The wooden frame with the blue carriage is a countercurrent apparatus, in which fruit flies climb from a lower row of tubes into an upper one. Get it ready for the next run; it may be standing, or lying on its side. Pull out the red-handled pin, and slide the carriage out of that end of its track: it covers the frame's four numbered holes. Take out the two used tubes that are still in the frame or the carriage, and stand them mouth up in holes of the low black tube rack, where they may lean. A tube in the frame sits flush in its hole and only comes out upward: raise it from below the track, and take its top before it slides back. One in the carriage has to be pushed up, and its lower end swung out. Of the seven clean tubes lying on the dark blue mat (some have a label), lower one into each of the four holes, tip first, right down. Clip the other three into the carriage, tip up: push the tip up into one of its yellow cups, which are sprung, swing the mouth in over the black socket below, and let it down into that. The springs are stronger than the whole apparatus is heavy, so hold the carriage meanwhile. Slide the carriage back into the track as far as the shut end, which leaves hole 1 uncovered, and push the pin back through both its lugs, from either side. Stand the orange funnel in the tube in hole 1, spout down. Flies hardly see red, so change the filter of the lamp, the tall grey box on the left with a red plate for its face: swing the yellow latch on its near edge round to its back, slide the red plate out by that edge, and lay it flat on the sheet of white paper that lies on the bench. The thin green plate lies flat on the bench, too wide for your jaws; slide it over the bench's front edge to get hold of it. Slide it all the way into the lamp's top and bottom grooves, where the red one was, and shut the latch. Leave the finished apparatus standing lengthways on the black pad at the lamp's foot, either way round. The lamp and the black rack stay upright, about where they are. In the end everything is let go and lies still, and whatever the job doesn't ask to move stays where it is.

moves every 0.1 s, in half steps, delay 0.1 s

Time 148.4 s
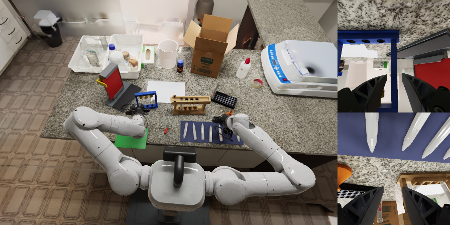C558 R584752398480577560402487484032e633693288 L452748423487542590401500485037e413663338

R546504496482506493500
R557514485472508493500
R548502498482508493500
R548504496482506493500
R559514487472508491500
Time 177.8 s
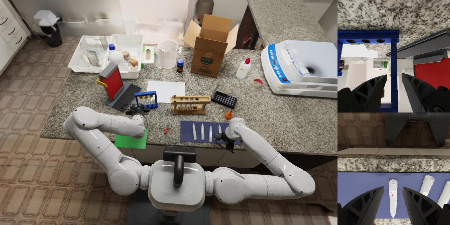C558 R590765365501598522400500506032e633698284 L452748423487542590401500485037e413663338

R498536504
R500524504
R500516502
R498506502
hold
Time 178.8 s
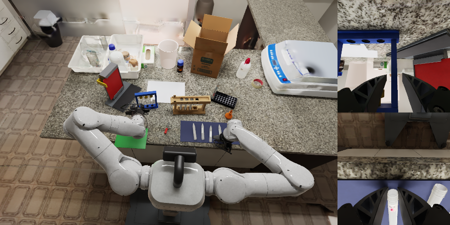C558 R589772366501598521400500506015e633696287 L452748423487542590401500485037e413663338

R500500500500500500486
R498470500
R494440498500502502490
R485424523500510506490
R476424539499516510490
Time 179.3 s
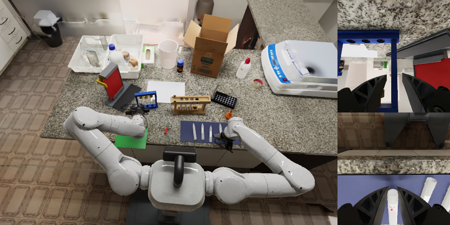C558 R588765365500598519400498508015e633695288 L452748423487542590401500485037e413663338

R467422564499524512490
R458424576497530516490
R456424582495530516490
R456424582495530518490
R454424582495530518490
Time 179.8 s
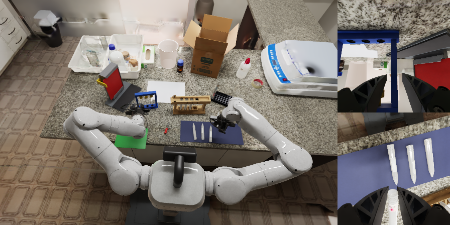C558 R578746381488598515407484533015e628681304 L452748423487542590401500485037e413663338

R454424582495532518490
R454426580495532518490
R456430576495530518490e447446553
R459436570495530520490e448452545
R465440568495532518490
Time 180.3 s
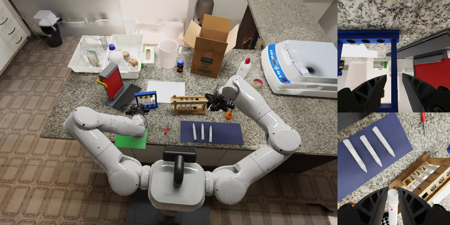C558 R565727400474595514425471559015e617669320 L452748423487542590401500485037e413663338

R467446562495532520490
R467450556497530522490
R472456549497530522490
R472460545495528524490
R474466539495528526490
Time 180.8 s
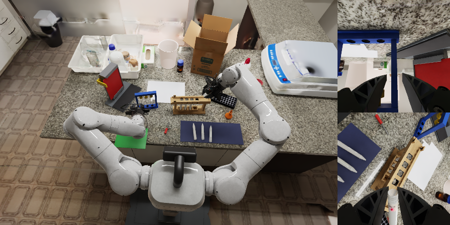C558 R557715415460589519452462579015e608665327 L452748423487542590401500485037e413663338

R480470535497530526490e492494504
R483476527497528526490e502496496
R489480523497528524490
R493486516499528526490
R495490510499526526490
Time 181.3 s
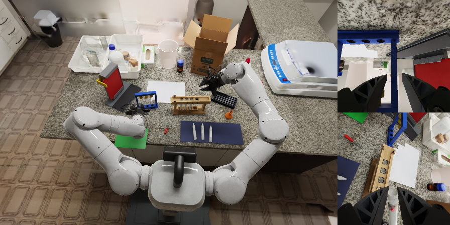C558 R552708423446578530486456589015e608665328 L452748423487542590401500485037e413663338

R496496504497526528490
R498498502499526528490
R500500500499526528490
R498498500499526528490
R498500500499526528490
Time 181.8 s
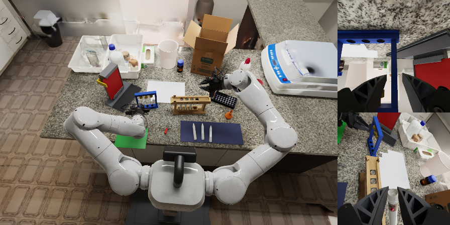C558 R551707425437563545520457588015e617671321 L452748423487542590401500485037e413663338

R498500498499526528490
R498500498499526528490
R498500498500524530490
R498500500497524528490
R500500500497526528490
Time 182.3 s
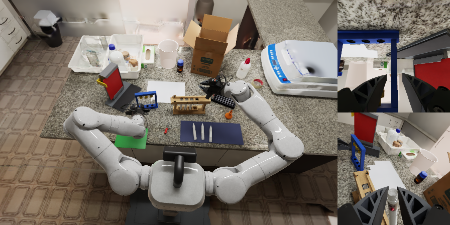C558 R551707426435546561551467579015e624678314 L452748423487542590401500485037e413663338

R498498498499526528490
R500502498499526528490
R496500500499526528490
R496500500499524528490
R496500498499524528490
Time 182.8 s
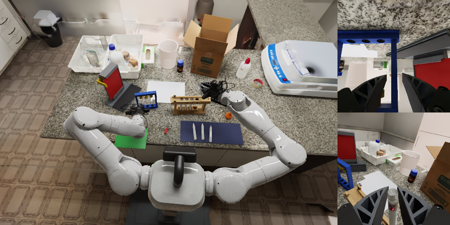C558 R551706427443530576576485563015e627684309 L452748423487542590401500485037e413663338

R498500498499526528490
R496508496499514516490
R496514496500504506490
R500512502500504504490
R500516500
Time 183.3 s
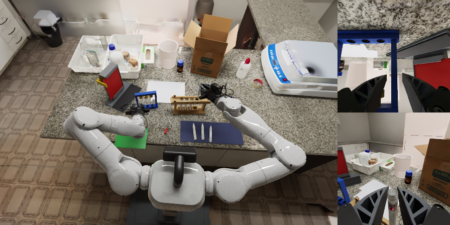C558 R551708427451522584586498551015e628687308 L452748423487542590401500485037e413663338

R498514500500502504490
R498512500
R498508498
hold
hold
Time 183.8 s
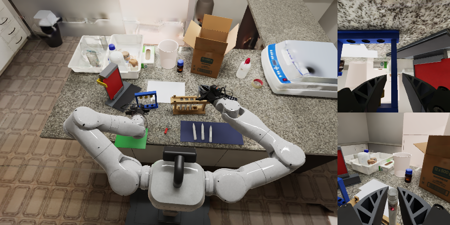C558 R551710427451521585587500550015e628688308 L452748423487542590401500485037e413663338

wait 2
R500510500
R500522498
R500536498
R500540500
R500552500
R500560500
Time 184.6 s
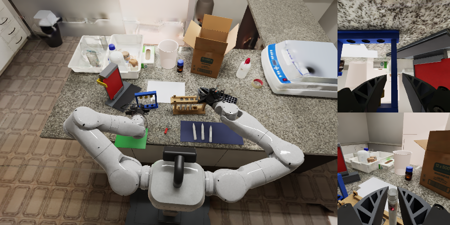C558 R551717427451520585587500550015e628690308 L452748423487542590401500485037e413663338

R502562500
R502554500
R500542502
R500524502
R500520500
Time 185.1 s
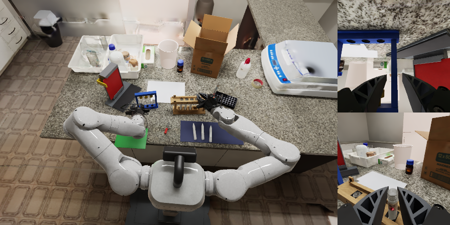C558 R551730426451521585587500550015e628693310 L452748423487542590401500485037e413663338

R500520500
R500522500
R500518502
R500518502
R500516502
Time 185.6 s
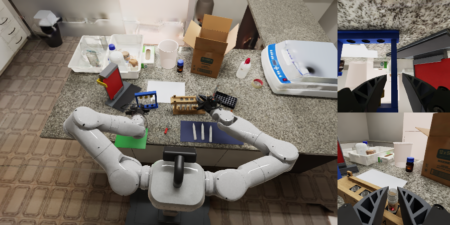C558 R551734426451521585587500550015e628694312 L452748423487542590401500485037e413663338

R500516502
R500512502
R500508500
hold
hold
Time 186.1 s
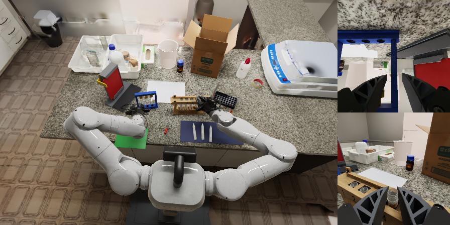C558 R551737427451521585587500550015e627694312 L452748423487542590401500485037e413663338

hold
R500502502498502500518 L495510522
R500500500498502500518 L492520542
R500500500500500500514 L492522544
L496522538
R513488477 L499514520
R528478453 L500506504
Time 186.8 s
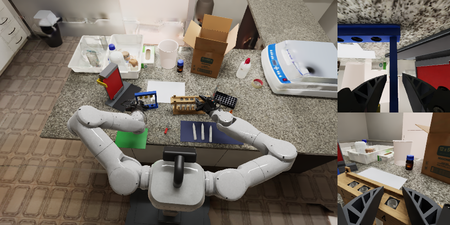C558 R551737427452521585587500549032e627694312 L451752431487542590401501485037e415666342

R531474446498504498508 L502502500500500500464
R530476452498508496508 L502500500500500500464
R522480463498516492505 L502500500500500500479
R521488473495526488500 L502500500500500500490
R509502482496528490500 L502500500500500500489
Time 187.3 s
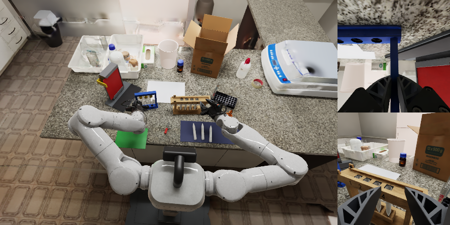C558 R560733415462526589592497540040e632695299 L451753432487542590401500485012e415667342

R507516490496530492500 L500500500500500500489
R508546496498528498500 L500488500
R508562500500524504500 L500476500
R508562500498518504500 L500472502
R506548504500512502500 L498478502
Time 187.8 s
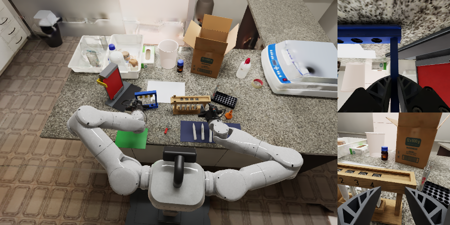C558 R564741414487528595599495515040e630695305 L451750432487542590401500485012e415666341

R508542506500510502500 L498482502
R508538506500510504500 L498486500
R506530504500508504500 L498488500
R504524502500506502500e495518512 L498490500
R504518502500506500500e496516508 L498492500
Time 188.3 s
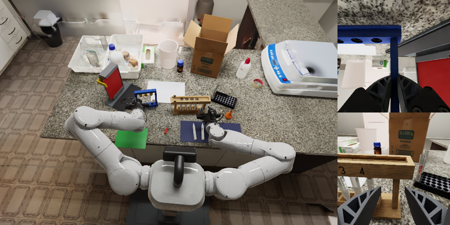C558 R566750415495527596600498506040e628698311 L451747432487542590401500485012e414664339

R504514504500504502500 L498494500
R502510504502504502500 L498494500
R502510502 L498494500
R500512502500502502500 L498494500
R504512502500504502500 L498494500
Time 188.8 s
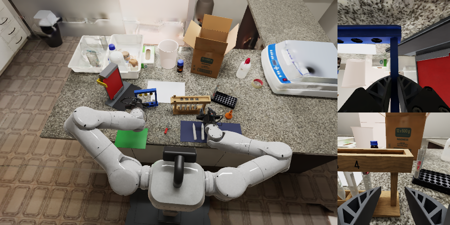C558 R566753416498526597600499503040e627700313 L451746432487542590401500485012e413664338

R504508502 L498496500
R500504500
hold
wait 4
R499506520 L514474495500504500490
R500512540 L530450491500508500490
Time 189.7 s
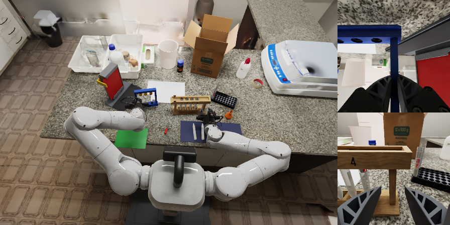C558 R567755416499526597600500501040e626701315 L451745431487542590401500486012e413663337

R500510546 L534438494502508500490
R500508540 L538434494502508500490
R498506538 L540432492502510498490
R498506534 L536436494504510498490
R499502518 L534444496504508498490
